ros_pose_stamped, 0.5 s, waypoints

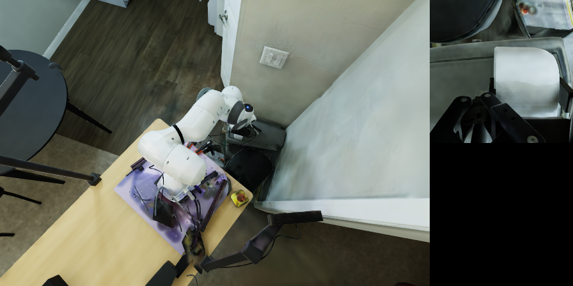R 488 -26 -407, -12 -5 -99, -37 93 0, 66. Camera -20 -206 1028, 22 18 -96, 64 -77 0
pose: {position: {x: 0.4878, y: -0.0261, z: -0.4069}, orientation: {x: 0.189, y: -0.980, z: 0.012, w: 0.066}}
gripper: {position: 0.0664}

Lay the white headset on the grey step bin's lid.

pose: {position: {x: 0.4872, y: -0.0255, z: -0.4144}, orientation: {x: 0.190, y: -0.980, z: 0.011, w: 0.065}}
gripper: {position: 0.0257}
